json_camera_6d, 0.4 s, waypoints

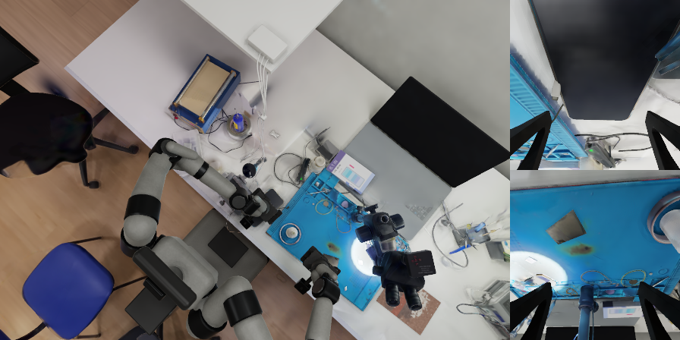R 235 322 1233, 21 -3 98, -74 -66 14, 79. L 53 136 1390, 27 -4 96, -67 -72 16, 89. Camera 1433, 0 -21 -98
{"right": {"position": [0.235, 0.322, 1.233], "rotation": [-0.640, 0.752, 0.161, -0.739, -0.659, 0.141], "gripper": 0.079}, "left": {"position": [0.053, 0.136, 1.390], "rotation": [-0.690, 0.689, 0.221, -0.672, -0.724, 0.157], "gripper": 0.089}}

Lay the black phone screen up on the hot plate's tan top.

{"right": {"position": [0.235, 0.322, 1.233], "rotation": [-0.639, 0.752, 0.161, -0.739, -0.658, 0.141], "gripper": 0.080}, "left": {"position": [0.050, 0.143, 1.425], "rotation": [-0.696, 0.682, 0.224, -0.663, -0.730, 0.164], "gripper": 0.090}}
